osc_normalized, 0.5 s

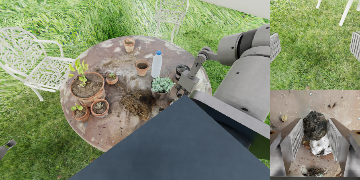R 245 -583 72, 0 0 -100, -100 -5 0, 31. L 602 454 42, 73 2 -68, 2 -100 -1, 81. Base. Head -36 54. Camera 47 -36 817, 45 -35 -82, -59 -81 1

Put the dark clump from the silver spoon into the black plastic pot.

[0.062, -0.167, 0.056, -0.008, 0.007, 0.024, 0.25, 0.000, 0.000, 0.000, 0.000, 0.000, 0.000, -1.00, 0.000, 0.000, 0.000, 0.000, 0.000]
